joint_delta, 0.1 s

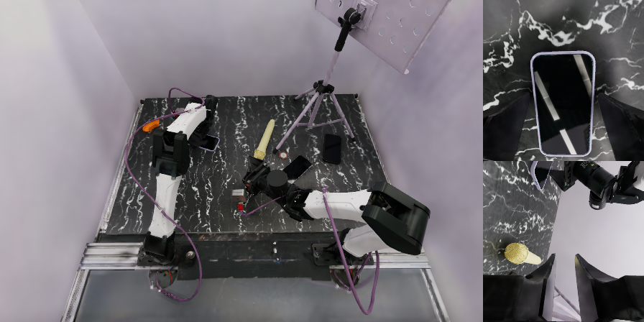R joints 57 85 32 38 12 -89, 288 8 152, 68 68 -27, 16 22 96, 25. L joints -15 143 125 -68 -34 -82, 497 243 21, 21 52 -83, 93 -36 0, 89. Camera -122 23 851, 51 2 -86, 0 -100 -2

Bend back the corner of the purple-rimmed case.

R500500500500500500499 L504504504497501498501
